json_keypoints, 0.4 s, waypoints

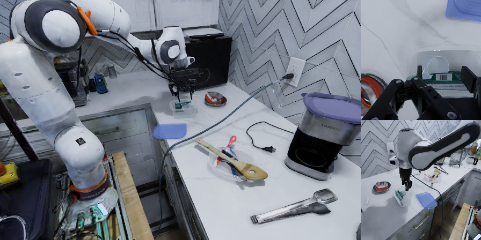R 505 187 112, 14 -6 -99, -91 38 -15, 61. Camera 125 -547 544, 35 75 -56, 89 -45 -4
{"arm": {"points": [488.9, 194.0, 230.5, 542.3, 171.5, 117.9, 468.4, 202.5, 105.8]}}

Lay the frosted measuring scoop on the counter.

{"arm": {"points": [490.4, 204.0, 219.0, 546.7, 183.8, 107.3, 471.4, 211.1, 93.9]}}
